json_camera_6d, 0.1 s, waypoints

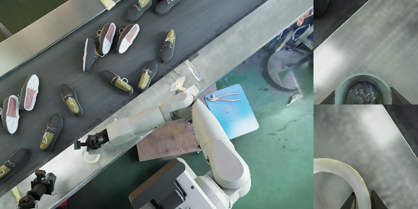R -376 240 1331, -53 33 78, -14 -94 31, 16. L -573 393 1283, 8 -31 95, 99 12 -5, 51. Camera 1404, 0 -30 -95
{"right": {"position": [-0.376, 0.240, 1.331], "rotation": [-0.836, -0.053, -0.546, -0.141, -0.941, 0.306], "gripper": 0.016}, "left": {"position": [-0.573, 0.393, 1.283], "rotation": [0.097, -0.943, -0.318, 0.992, 0.118, -0.047], "gripper": 0.051}}

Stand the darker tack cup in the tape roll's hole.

{"right": {"position": [-0.381, 0.244, 1.344], "rotation": [-0.833, -0.057, -0.550, -0.150, -0.934, 0.324], "gripper": 0.000}, "left": {"position": [-0.575, 0.384, 1.260], "rotation": [0.099, -0.939, -0.328, 0.993, 0.117, -0.035], "gripper": 0.041}}
